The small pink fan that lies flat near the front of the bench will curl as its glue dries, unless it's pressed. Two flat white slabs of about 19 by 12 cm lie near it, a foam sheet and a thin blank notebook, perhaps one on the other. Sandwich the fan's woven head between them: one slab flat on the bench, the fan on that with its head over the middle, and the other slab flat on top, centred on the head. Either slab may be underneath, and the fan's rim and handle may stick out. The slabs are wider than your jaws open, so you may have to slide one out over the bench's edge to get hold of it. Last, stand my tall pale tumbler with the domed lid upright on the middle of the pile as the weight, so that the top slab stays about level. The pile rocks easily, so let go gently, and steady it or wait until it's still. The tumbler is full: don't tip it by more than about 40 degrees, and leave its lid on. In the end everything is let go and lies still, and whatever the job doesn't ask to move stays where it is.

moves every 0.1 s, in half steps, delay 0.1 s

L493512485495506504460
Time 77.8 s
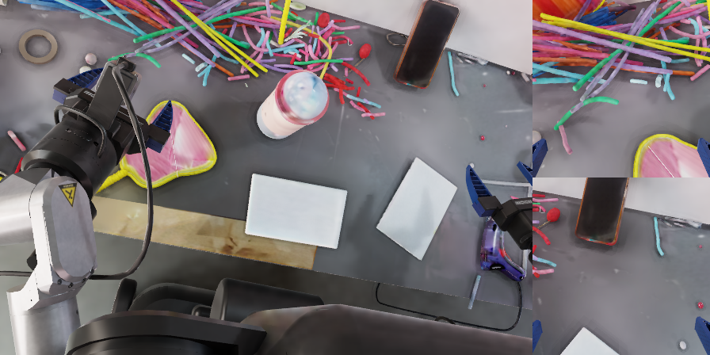C574 R646670286493556583599497510102e634621164 L490677311534558573591500458102e479635195

L488522471492512507460
L479536455488518510460e432468485
L474542446484522512476e422460486
L483532459487514509488
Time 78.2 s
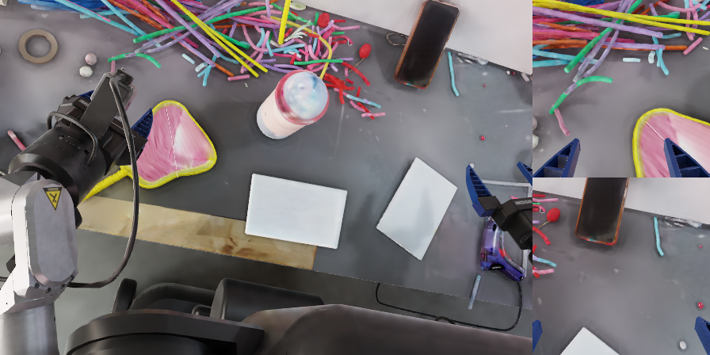C574 R646670286493556583599497510102e634621164 L486683303539566564585502447048e471632194

L484532461489514509500
L481540450486520512500
L482530460488514508500
L483528462488514508500
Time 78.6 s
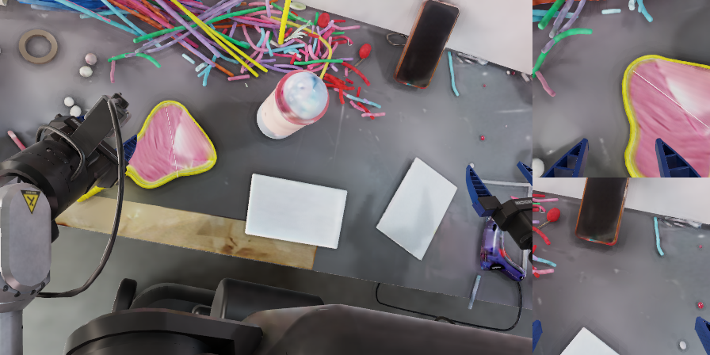C574 R646670286493556583599497510102e634621164 L483689295541573555578503438046e464627193

L480538449485520510500
L484530461488514508500
L486526465490512506500
L486530462491516508500
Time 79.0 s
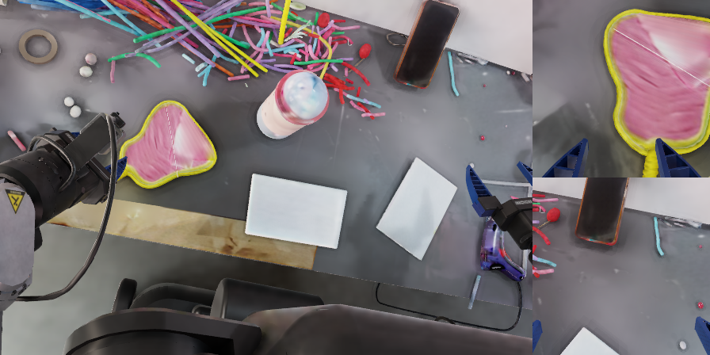C574 R646670286493556583599497510102e634621164 L480694288542579544570503429046e460625194

L484530461489516509500
L492518475493508504500
L491514481494506502500
L492516478493508504500
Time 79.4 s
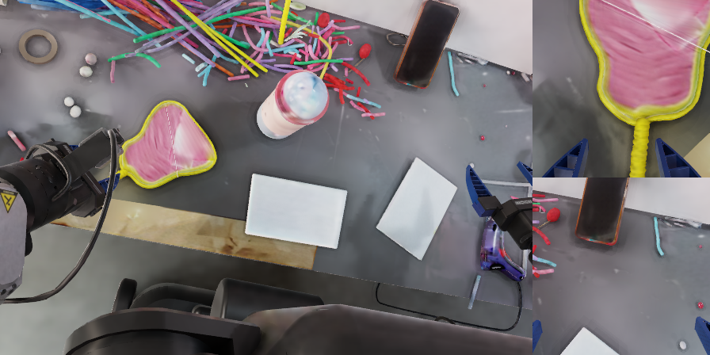C574 R646670286493556583599497510102e634621164 L477698283541583538565502424046e457623194

L492516478494508505500
L494512484495506504500
L494510484497504503500
L494510487497504503500
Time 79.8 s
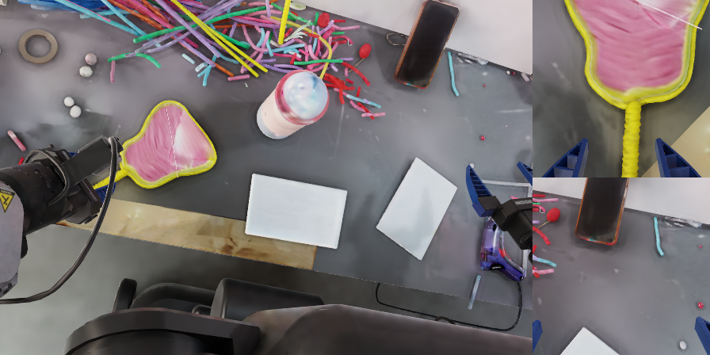C574 R646670286493556583599497510102e634621164 L476700280541585533561501421046e456622195

L495510488496504501500
L496508490
L498506491497504503500
L498506491
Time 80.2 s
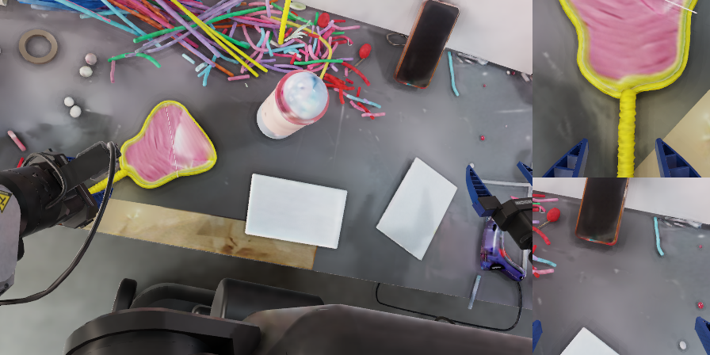C574 R646670286493556583599497510102e634621164 L475702278541586530559500419046e455622195

L499504493
L500502497
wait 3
L507516502
L511530506
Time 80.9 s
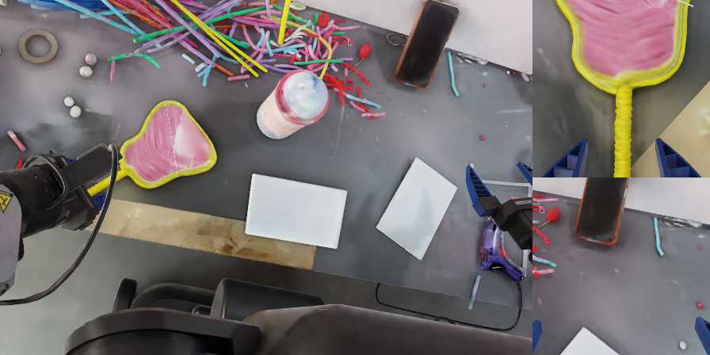C574 R646670286493556583599497510102e634621164 L475704277540587529558500419046e456622195

L512522508
L511518509
L511520509
L512520508
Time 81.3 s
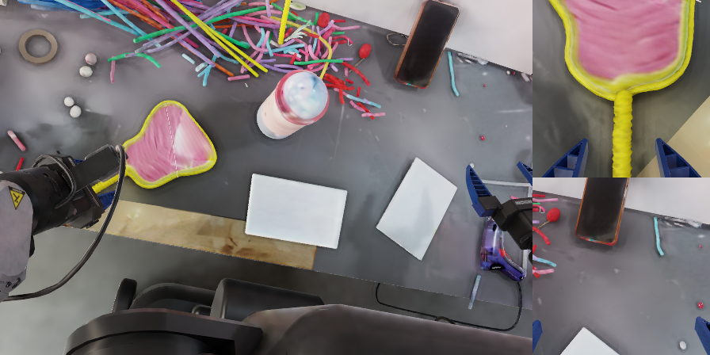C574 R646670286493556583599497510102e634621164 L477709278540587529558500419046e457624197

L509514508
L508512506
L505510506
L505510506
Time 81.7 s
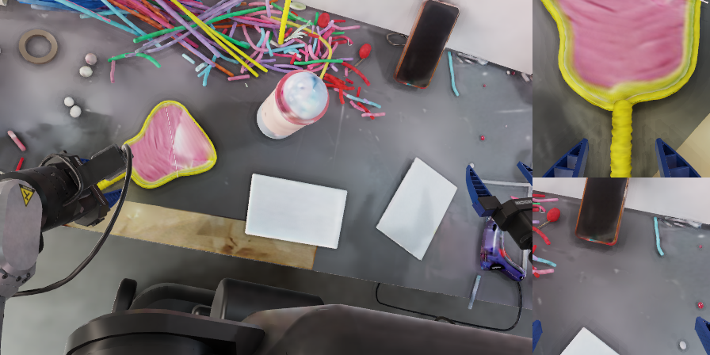C574 R646670286493556583599497510102e634621164 L478711279540587529558500419046e458626198

L505508506
L507508505
L505508503
L503504503
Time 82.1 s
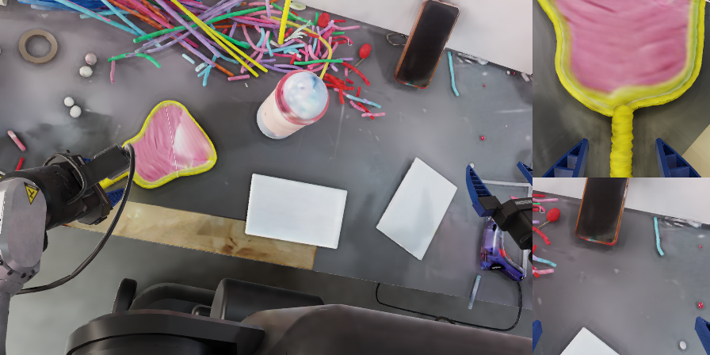C574 R646670286493556583599497510102e634621164 L479713280540587529558500419046e459627199

hold
hold
hold
L501500502500502500460
L501500502500502500460
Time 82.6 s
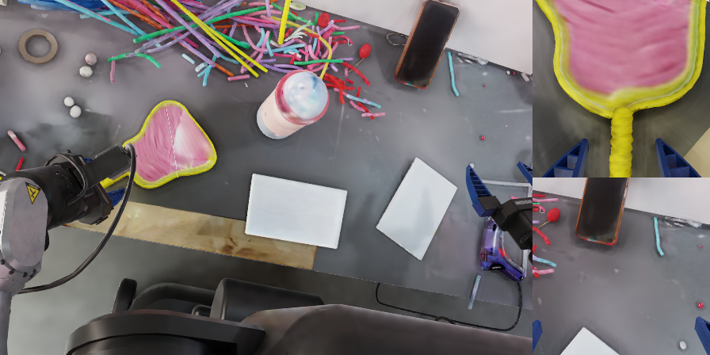C574 R646670286493556583599497510102e634621164 L479713280540587529558500419032e459627200

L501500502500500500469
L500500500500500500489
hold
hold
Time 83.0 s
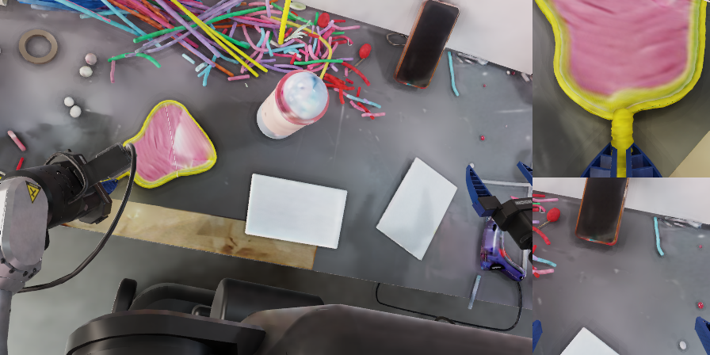C574 R646670286493556583599497510102e634621164 L479713280540587529558500419005e458626199

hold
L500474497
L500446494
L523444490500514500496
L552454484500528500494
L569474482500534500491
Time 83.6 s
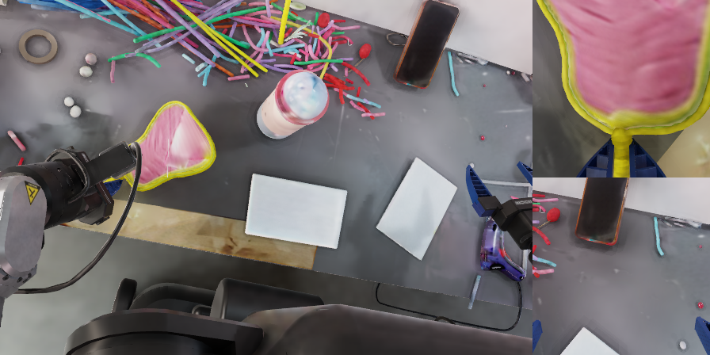C574 R646670286493556583599497510102e634621164 L483704279542587526552500415005e457624198

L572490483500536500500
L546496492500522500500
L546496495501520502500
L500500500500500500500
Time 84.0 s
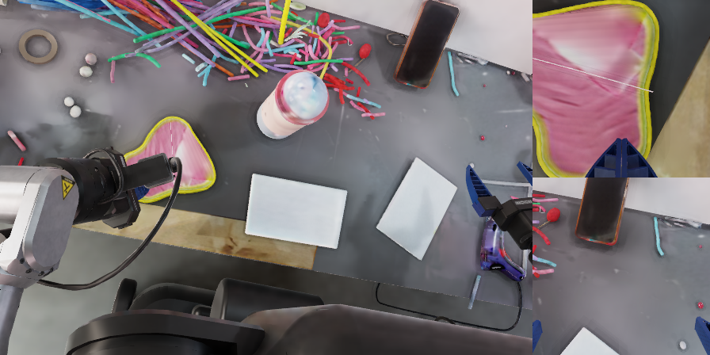C574 R646670286493556583599497510102e634621164 L496702275546587516533500406000e455625201

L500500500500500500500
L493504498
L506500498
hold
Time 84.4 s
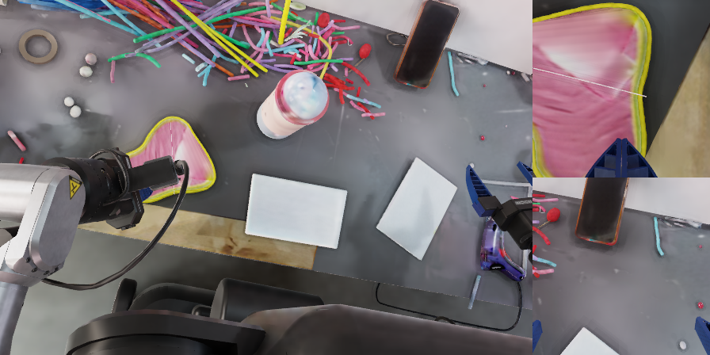C574 R646670286493556583599497510102e634621164 L496702275546587516533500406000e455625201

hold
L477500498500496500540
L456500495500492500540
L433500492501486502534
L427500492501482502515
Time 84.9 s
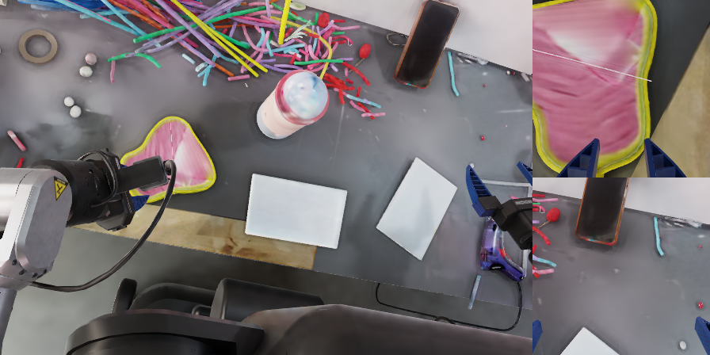C574 R646670286493556583599497510102e634621164 L491702275546587518536500407036e454623200

L440502491500486500500
L446512496500488500500
L446520499500486500500
L453518498500486500500
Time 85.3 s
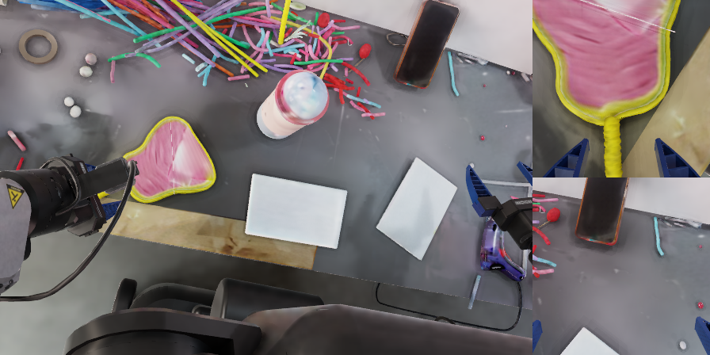C574 R646670286493556583599497510102e634621164 L479703274544587522544500410045e453621197

L483522502500492500500
L504524505
L512524508
L509520508
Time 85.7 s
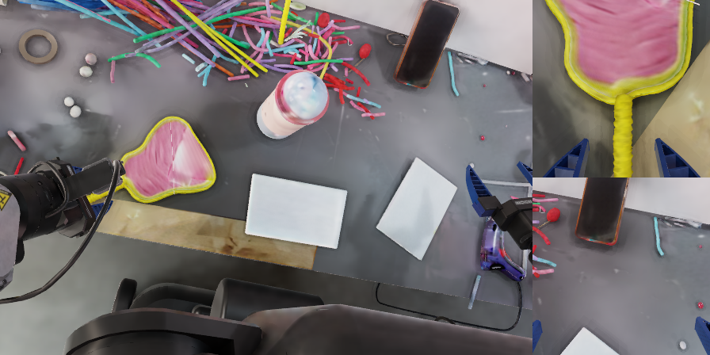C574 R646670286493556583599497510102e634621164 L476708274543587524548500412045e454622197

L508516506
L507512505
L505510503
L505510503
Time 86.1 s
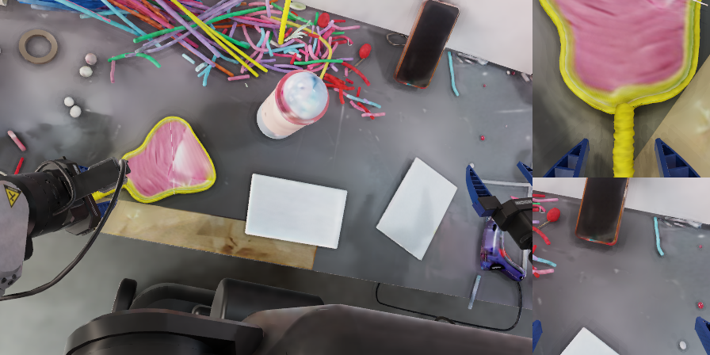C574 R646670286493556583599497510102e634621164 L477711275543587524548500413045e456624199

L505510503
L504510505
L504508505
L503504503
